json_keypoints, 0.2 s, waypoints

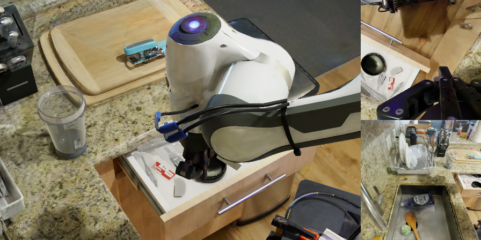R 346 15 380, -4 -4 -100, 13 99 -4, 0. Camera 161 572 1190, 25 -61 -75, -93 -37 0
{"arm": {"points": [350.2, 19.6, 500.2, 344.7, 5.0, 380.8, 347.3, 24.8, 379.9]}}

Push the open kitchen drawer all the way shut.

{"arm": {"points": [332.6, -7.1, 467.1, 323.9, -15.8, 347.3, 329.1, 3.5, 347.2]}}
